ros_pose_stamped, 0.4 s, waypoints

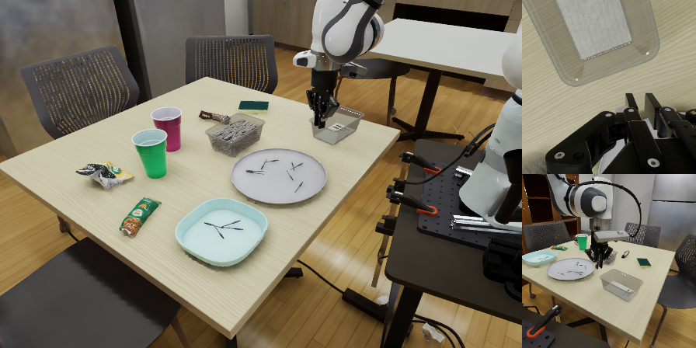R 460 -156 92, 0 2 -100, -79 62 2, 16. Camera 215 790 583, 35 -74 -58, -91 -42 -1
pose: {position: {x: 0.4602, y: -0.1557, z: 0.0919}, orientation: {x: -0.436, y: 0.900, z: 0.011, w: 0.003}}
gripper: {position: 0.0161}

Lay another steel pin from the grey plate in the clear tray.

pose: {position: {x: 0.4651, y: -0.0811, z: 0.0872}, orientation: {x: -0.664, y: 0.748, z: 0.001, w: -0.001}}
gripper: {position: 0.0156}
